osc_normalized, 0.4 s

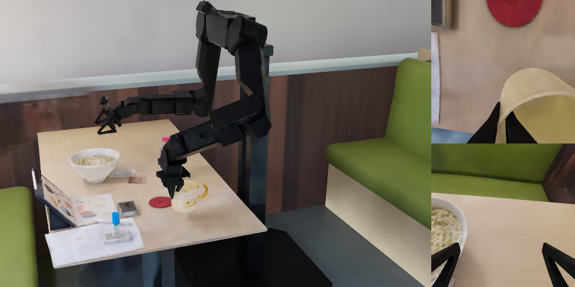R 613 -270 177, 85 -9 -52, -1 -99 16, 99. L 432 334 98, 2 -14 -99, -98 -20 1, 6. Base. Camera 793 1915 879, -29 -89 -34, -95 31 0

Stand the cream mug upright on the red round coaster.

[0.000, 0.000, 0.000, 0.000, 0.000, 0.000, -0.99, 0.022, -0.039, 0.026, 0.054, -0.004, 0.476, 1.00, 0.000, 0.000, 0.000]
